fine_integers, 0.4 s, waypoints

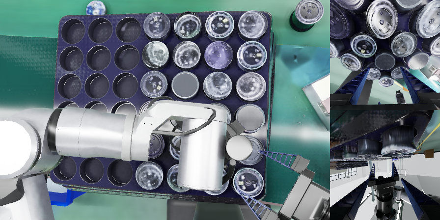R 208 -85 212, 46 83 -31, -87 49 3, 96. L 256 -4 173, -4 -4 -100, 66 -75 0, 92. Camera 299 -1 901, 7 16 -98, 0 -99 -16
20803,-8470,21167,-9712,17033,7367,9580,25629,-417,17305,29167,11002,-819,9173

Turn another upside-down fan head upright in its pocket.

20824,-8497,21148,-9713,17039,7354,9642,25667,-438,13024,29158,11020,-849,9156
